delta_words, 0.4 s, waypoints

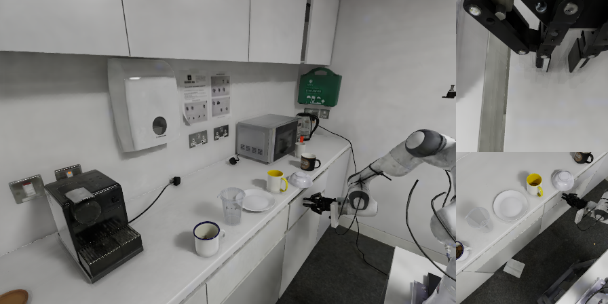R 440 714 1086, -87 18 45, 16 98 -7, 28. Camera 601, 0 35 94, 100 0 0

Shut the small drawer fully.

R left 7 up 3 away 11 cw 2 tipleft 2 open 1
